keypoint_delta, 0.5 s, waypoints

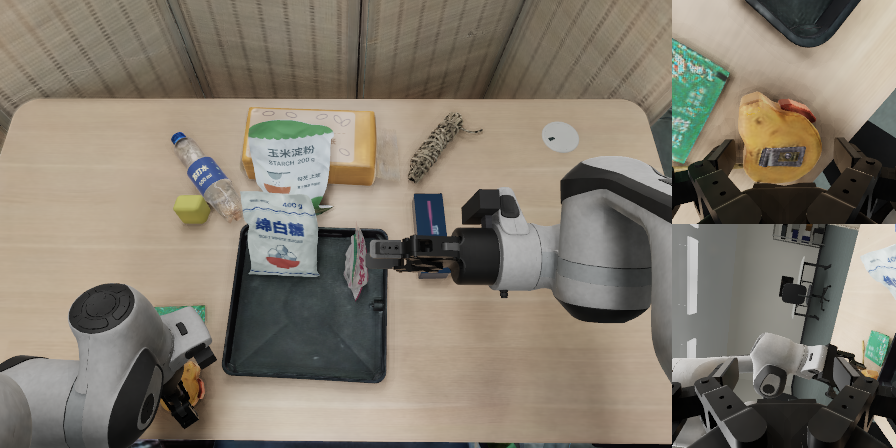R 45 600 211, -100 0 1, 0 98 17, 85. L -267 854 59, -1 98 -21, 59 -16 -79, 85. Camera 884, 0 92 39, 100 0 0

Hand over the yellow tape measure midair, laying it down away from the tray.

R500501499500496500500505500 L500503501501500505504499496
